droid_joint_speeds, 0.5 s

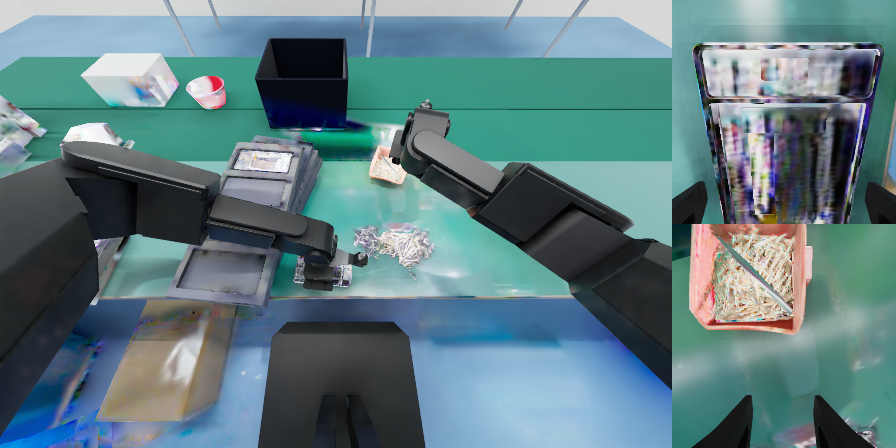R joints -48 22 61 -88 -33 -69 85, 636 -166 167, 39 -12 -91, -30 -95 -1, 34. L joints 60 -24 -112 101 52 -4 -65, 389 57 30, -1 0 -100, -100 9 1, 89. Torso joints 60. Base. Camera 217 23 573, 49 0 -87, 0 -100 0

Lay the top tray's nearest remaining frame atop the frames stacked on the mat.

[0.00, 0.00, 0.00, 0.00, 0.00, 0.00, 0.00, 0.66, 0.03, 0.00, 0.03, 0.09, 0.07, 0.02, -0.11, 0.10, 0.000, 0.000, 0.000, 0.000]
